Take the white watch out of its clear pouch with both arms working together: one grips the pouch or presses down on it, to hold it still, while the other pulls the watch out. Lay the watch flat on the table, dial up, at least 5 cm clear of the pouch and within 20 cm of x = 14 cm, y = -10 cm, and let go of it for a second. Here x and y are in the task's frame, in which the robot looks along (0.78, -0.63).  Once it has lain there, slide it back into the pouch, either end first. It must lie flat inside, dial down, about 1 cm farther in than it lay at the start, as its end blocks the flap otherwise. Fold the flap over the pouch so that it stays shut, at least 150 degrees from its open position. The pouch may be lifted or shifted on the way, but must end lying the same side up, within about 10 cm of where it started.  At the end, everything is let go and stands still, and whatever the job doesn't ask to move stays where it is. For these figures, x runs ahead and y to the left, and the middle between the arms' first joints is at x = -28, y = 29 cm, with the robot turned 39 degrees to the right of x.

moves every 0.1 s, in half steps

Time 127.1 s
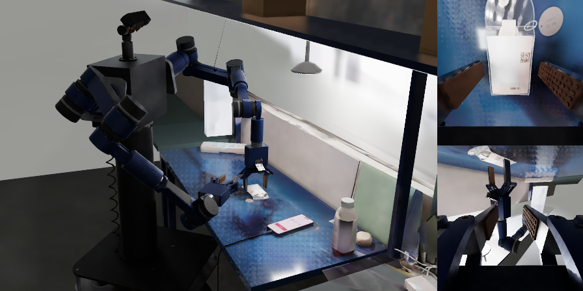C520 R509678656539500592408500539038 L535707689499600500406499465075

L497502499
L498506501
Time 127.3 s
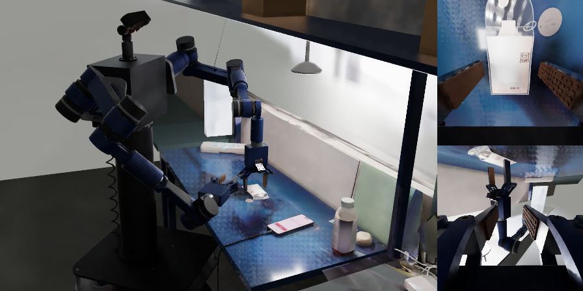C520 R509678656539500592408500539038 L535707689500600500406499465075

L500508500
L500504500
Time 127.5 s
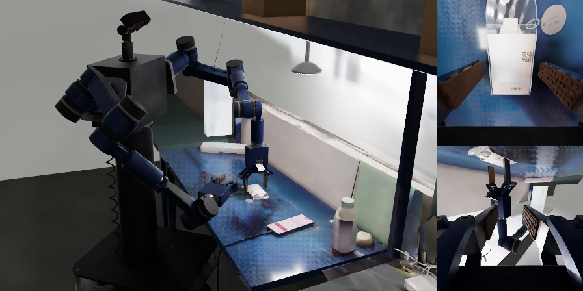C520 R509678656539500592408500539038 L535708690500600500407500464075

hold
hold
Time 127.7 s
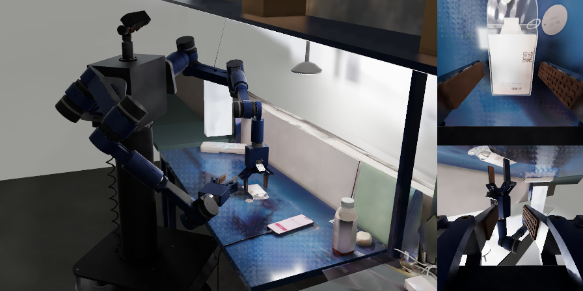C520 R509678656539500592408500539038 L535708690500600500407500464075

hold
L499506498
L497510497
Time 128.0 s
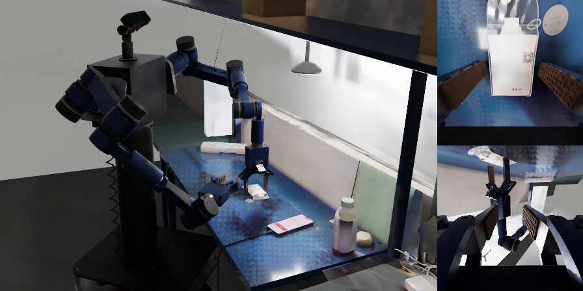C520 R509678656539500592408500539038 L535709690500600500407500464075

L497510499
L500512500
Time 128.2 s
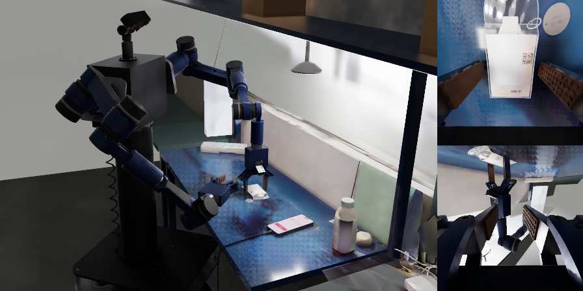C520 R509678656539500592408500539038 L535710690500600500407500464075

L500510500
L498506501
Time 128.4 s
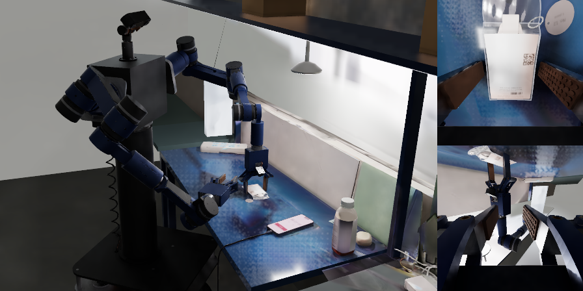C520 R509678656539500592408500539038 L535711690500600500407500464075

hold
hold
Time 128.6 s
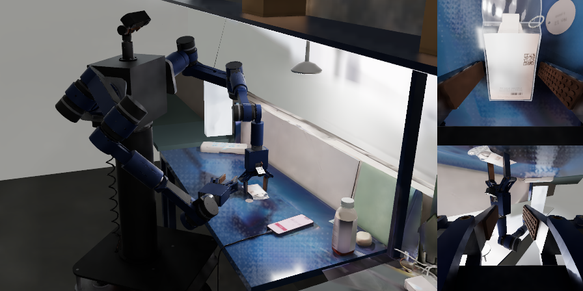C520 R509678656539500592408500539038 L535711690500600500407500464075

hold
hold
L500500500500500500460
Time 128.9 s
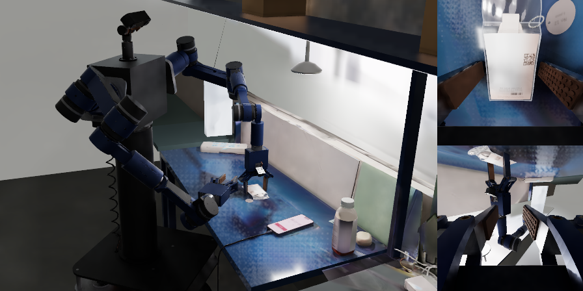C520 R509678656539500592408500539038 L535711690500600500407500464072

L500500500500500500460
L500500500500500500460
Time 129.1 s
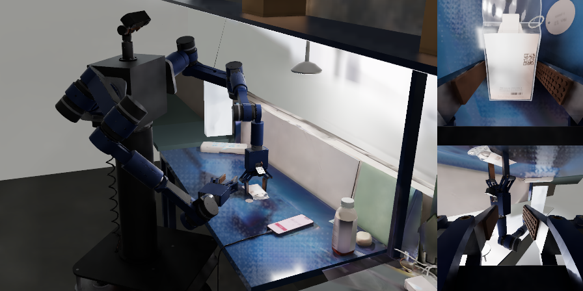C520 R509678656539500592408500539038 L535711690500600500407500464068

L500500500500500500460
L500500500500500500460
